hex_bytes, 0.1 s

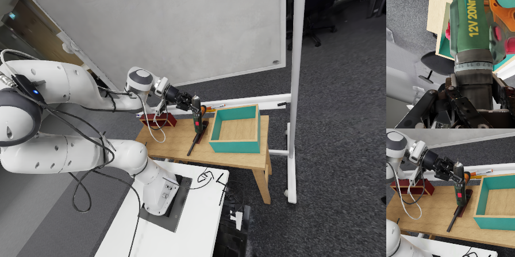R -187 463 563, 66 70 -27, 11 27 96, 46. Camera 700, -31 69 65, 91 41 0

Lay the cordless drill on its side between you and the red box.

8ED8497177F47D57B3EFC
